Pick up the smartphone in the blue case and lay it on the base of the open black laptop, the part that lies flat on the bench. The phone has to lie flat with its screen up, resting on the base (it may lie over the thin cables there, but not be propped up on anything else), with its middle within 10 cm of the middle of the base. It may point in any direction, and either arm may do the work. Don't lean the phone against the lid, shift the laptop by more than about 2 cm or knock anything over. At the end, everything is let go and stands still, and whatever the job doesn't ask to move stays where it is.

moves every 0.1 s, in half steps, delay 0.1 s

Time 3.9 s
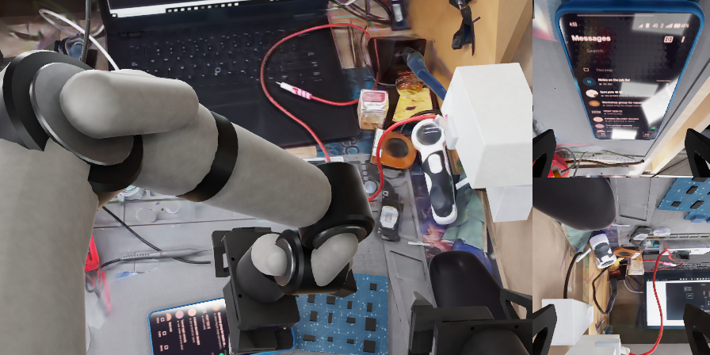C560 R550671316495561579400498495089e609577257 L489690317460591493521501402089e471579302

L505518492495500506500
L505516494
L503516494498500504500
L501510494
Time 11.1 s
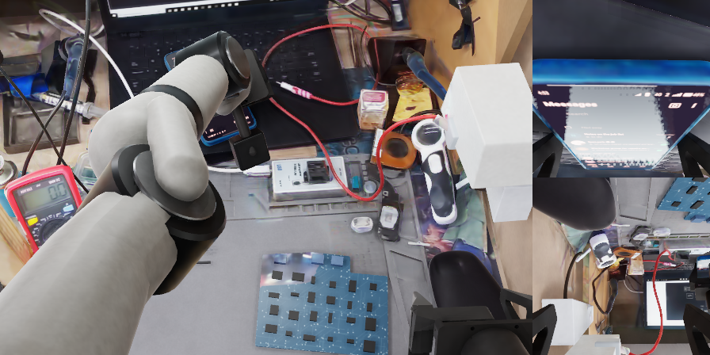C560 R550671316495561579400498495089e609577257 L481698397479588544410500457086e480605304

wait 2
L496498502
hold
L498484498
L500468496
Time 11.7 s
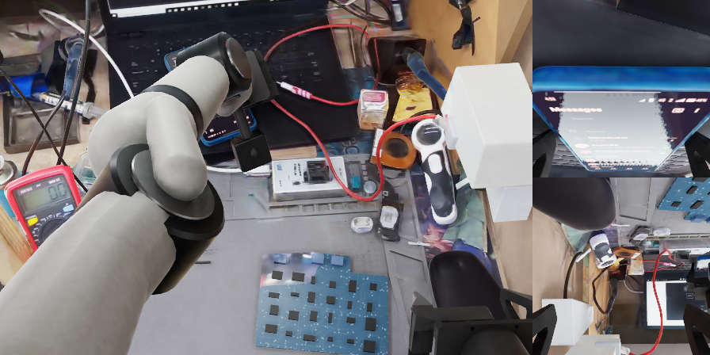C560 R550671316495561579400498495089e609577257 L482697397481588544409501458089e477601304

L500440478
L499424460
L503428438
L502434432
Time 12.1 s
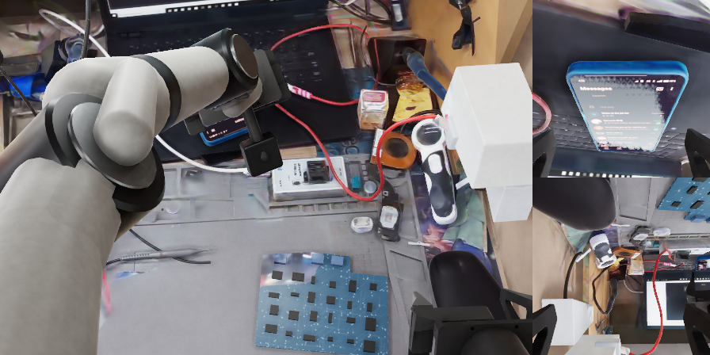C560 R550671316495561579400498495089e609577257 L486688389482588543409502459089e470589304

L503456438
L504468452e469454483
L494482481e475482492
L492492497
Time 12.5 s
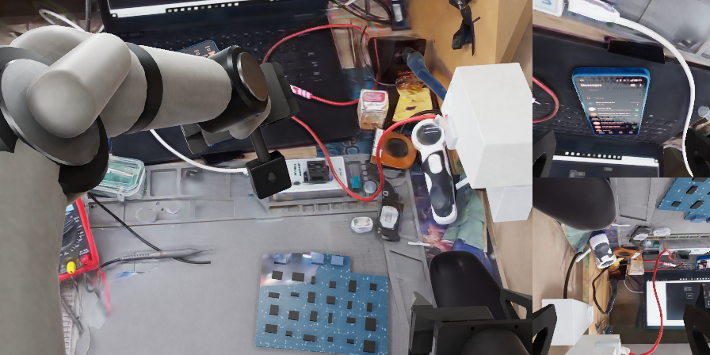C560 R550671316495561579400498495089e609577257 L487680377481588543409501458089e465575300

L495496506
L498496504
L498496504
L498496504
hold
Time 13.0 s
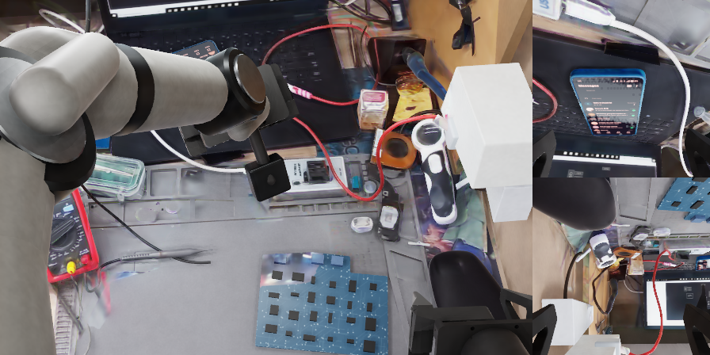C560 R550671316495561579400498495089e609577257 L487680377480588543409501458089e464575300

hold
hold
hold
hold
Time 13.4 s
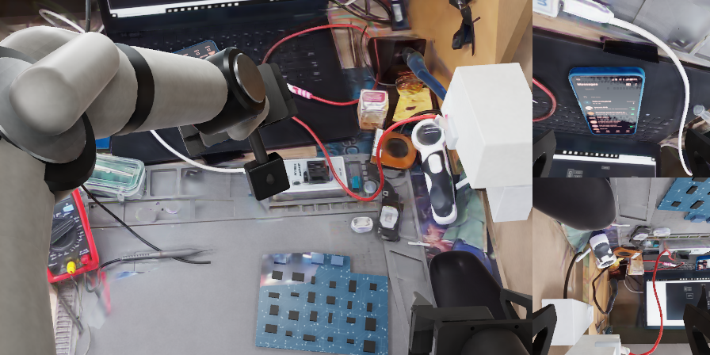C560 R550671316495561579400498495089e609577257 L487680377480588543409500458089e464575300

hold
hold
hold
hold
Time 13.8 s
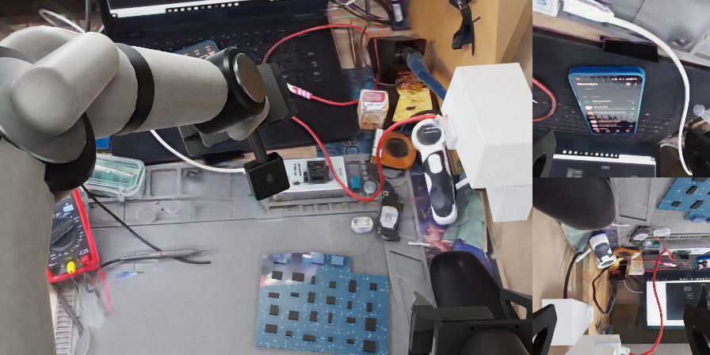C560 R550671316495561579400498495089e609577257 L486680378480588544409500458089e464574300

hold
hold
hold
hold
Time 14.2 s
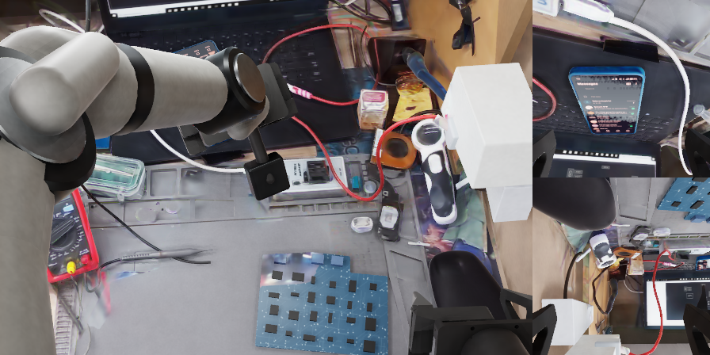C560 R550671316495561579400498495089e609577257 L487680378480588544409500458089e464574300

done
